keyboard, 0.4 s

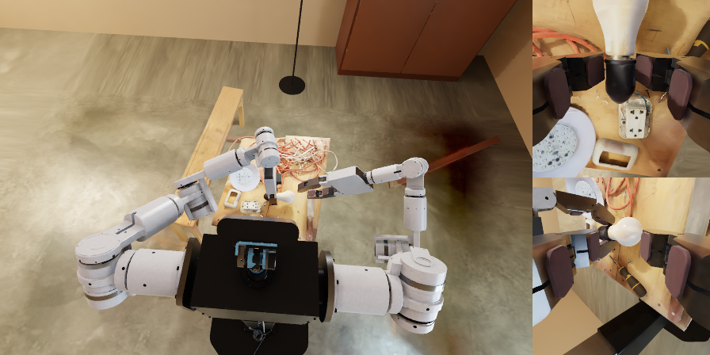R 187 1135 587, -73 67 14, 67 74 -7, 64. L 54 1219 602, 11 99 -3, -4 -3 -100, 36. Camera 1273, 1 86 50, 100 -1 0

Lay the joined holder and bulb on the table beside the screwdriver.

R> x1 L> d6 f2 s16 k2 q16 x1
